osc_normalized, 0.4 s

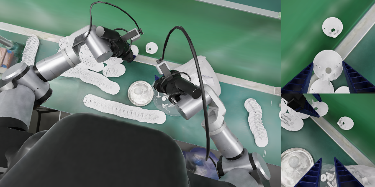R 370 -80 100, 45 50 -74, 74 -67 0, 27. L 471 75 59, 37 -37 -85, -74 -67 -3, 65. Camera 160 -41 859, 13 3 -99, 23 -97 0

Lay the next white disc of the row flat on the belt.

[-0.239, -0.145, -0.045, -0.002, 0.003, -0.011, 0.45, 0.195, -0.022, -0.089, -0.028, -0.017, 0.216, -0.13]
